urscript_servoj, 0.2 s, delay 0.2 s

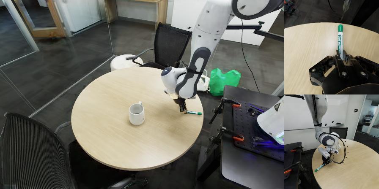R joints -9 52 -1 -121 -18 145 -7, 380 -95 16, -46 -11 -88, -24 97 0, 17. Camera 404 554 741, 29 -66 -70, -92 -40 -1
servoj([-0.1576, 0.9012, -0.0148, -2.1074, -0.3100, 2.5355, -0.1300])
rq_move(205)

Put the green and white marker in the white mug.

servoj([-0.1640, 0.8287, -0.0065, -2.1583, -0.3070, 2.5235, -0.1398])
rq_move(255)
